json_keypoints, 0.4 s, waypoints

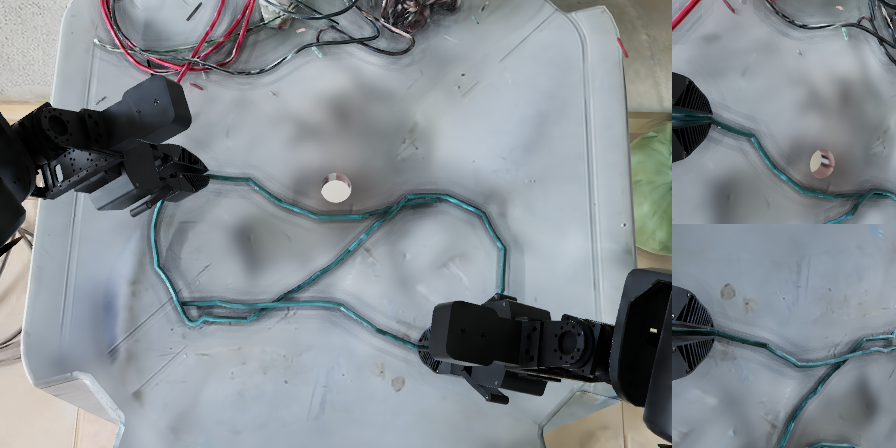R 230 -116 31, 6 50 -86, 99 -11 0, 5. L 417 154 32, 17 -47 -87, -94 -33 0, 5. Camera 160 -7 867, 24 0 -97, 2 -100 1
{"right": {"points": [223.3, -176.3, 134.9, 217.7, -114.8, 31.2, 242.9, -117.6, 31.3]}, "left": {"points": [396.5, 210.2, 135.4, 404.8, 149.4, 31.5, 428.4, 157.7, 31.6]}}

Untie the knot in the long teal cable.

{"right": {"points": [241.4, -220.7, 132.5, 227.2, -160.9, 28.9, 247.2, -159.6, 28.9]}, "left": {"points": [379.2, 245.4, 131.8, 400.1, 187.4, 28.4, 417.6, 197.1, 28.4]}}
